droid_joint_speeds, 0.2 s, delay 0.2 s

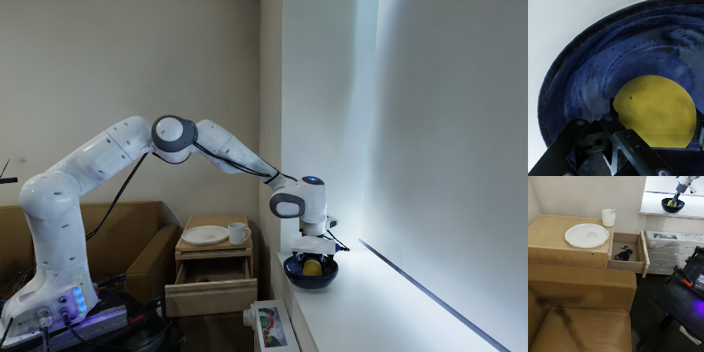R joints -23 54 -23 -82 39 133 -85, 587 -457 277, 19 7 -98, -35 94 0, 62. Camera -199 -850 737, 78 61 -14, 61 -79 0

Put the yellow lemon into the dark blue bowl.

[0.01, -0.04, 0.00, -0.06, 0.00, 0.02, -0.01, 0.17]
